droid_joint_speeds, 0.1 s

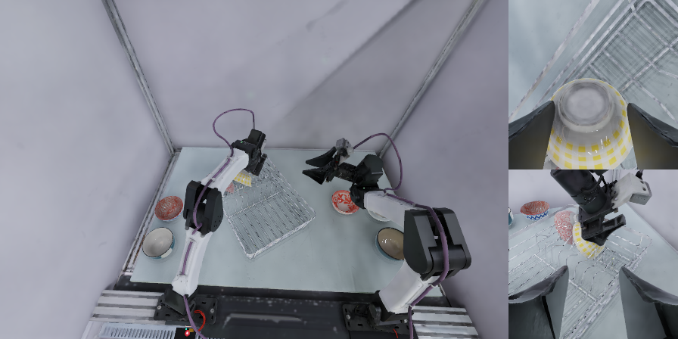R joints 8 104 61 54 -64 11, 426 -99 259, 32 94 9, 95 -32 0, 47. L joints -23 135 127 -51 -17 3, 525 138 121, 58 7 -81, -27 -92 -27, 70. Camera -83 70 830, 65 3 -76, 4 -100 -1

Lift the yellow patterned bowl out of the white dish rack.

[0.00, 0.00, 0.00, 0.00, 0.00, 0.00, 0.45, 0.01, 0.00, -0.06, 0.06, 0.01, 0.01, 0.17]
